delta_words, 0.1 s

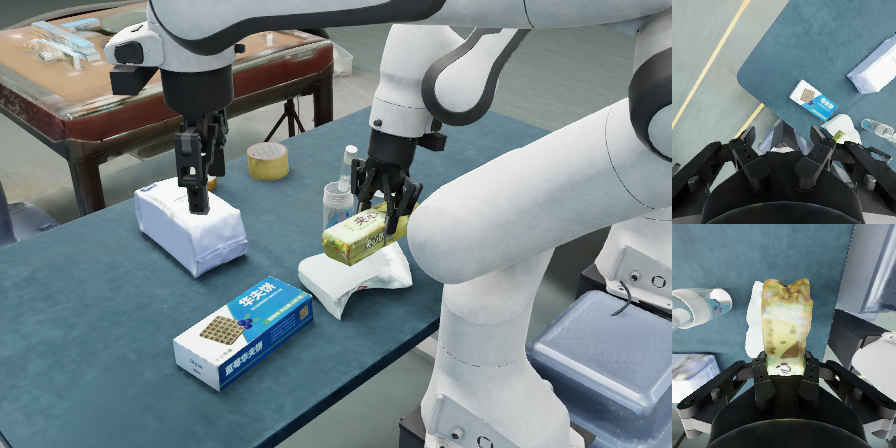R 66 619 1035, -18 97 -18, 69 0 -72, 49. L -149 404 748, 0 100 0, 7 0 100, 85. Camera 758, 0 52 86, 100 0 0

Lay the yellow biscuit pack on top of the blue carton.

R left 32 down 4 near 26 tipleft 1 close 40 L right 0
